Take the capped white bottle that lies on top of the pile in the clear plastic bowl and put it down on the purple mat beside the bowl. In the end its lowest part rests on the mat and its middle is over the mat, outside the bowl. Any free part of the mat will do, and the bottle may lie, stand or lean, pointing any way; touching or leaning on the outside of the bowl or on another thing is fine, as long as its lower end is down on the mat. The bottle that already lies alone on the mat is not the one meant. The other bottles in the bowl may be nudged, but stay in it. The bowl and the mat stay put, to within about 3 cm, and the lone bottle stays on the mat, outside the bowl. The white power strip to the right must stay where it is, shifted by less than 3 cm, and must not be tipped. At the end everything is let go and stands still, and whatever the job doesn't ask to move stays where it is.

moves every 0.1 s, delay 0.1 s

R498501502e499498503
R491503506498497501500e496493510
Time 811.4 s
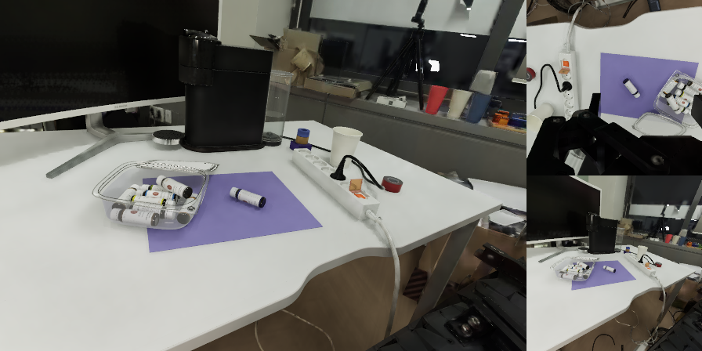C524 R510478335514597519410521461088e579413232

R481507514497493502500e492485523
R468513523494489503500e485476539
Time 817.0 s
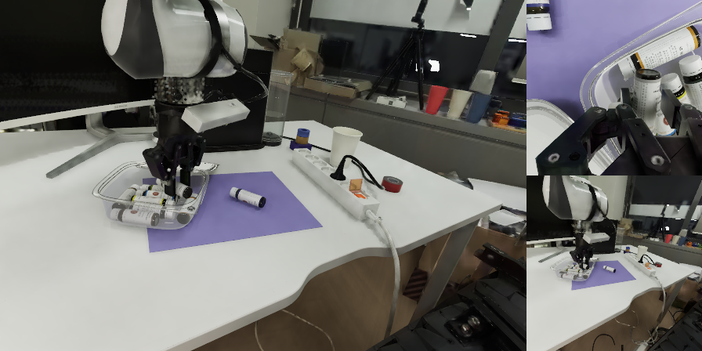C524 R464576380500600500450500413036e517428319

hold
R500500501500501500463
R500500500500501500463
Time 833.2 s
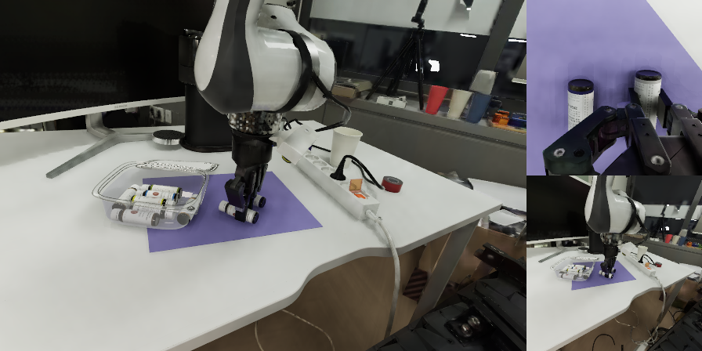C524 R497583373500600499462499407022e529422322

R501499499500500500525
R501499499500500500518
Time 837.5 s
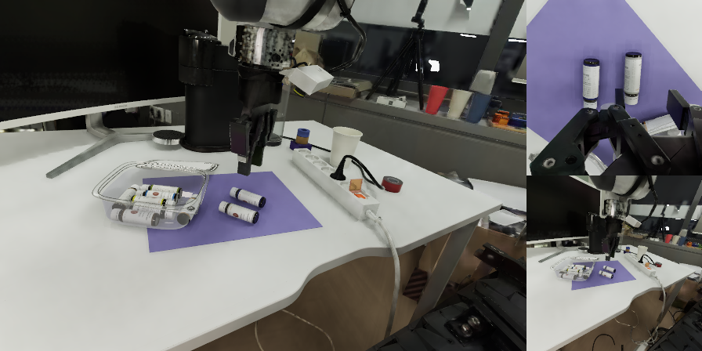C524 R498557373500600499462499408048e539408305

done
